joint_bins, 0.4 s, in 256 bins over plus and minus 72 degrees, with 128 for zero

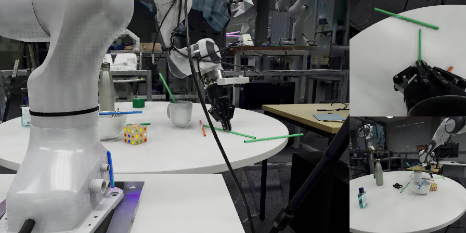R joints -17 51 -14 -84 -12 123 -58, 553 -384 15, -32 -25 -91, -63 78 0, 8. Camera -490 -190 262, 98 0 -19, 0 -100 0

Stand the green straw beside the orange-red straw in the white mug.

128 128 128 128 128 128 128 22
